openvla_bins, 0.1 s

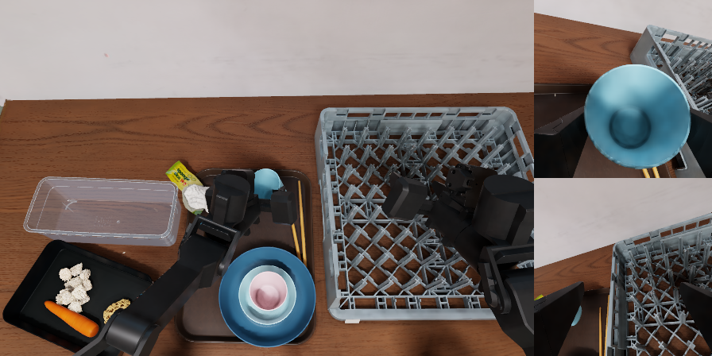R 254 8 618, -20 -52 83, 93 17 33, 86. L -5 24 769, 41 -41 82, 90 6 -42, 69. Camera 837, 0 -46 -89

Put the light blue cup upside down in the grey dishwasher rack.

113 139 130 131 96 139 255 131 132 117 125 156 108 156
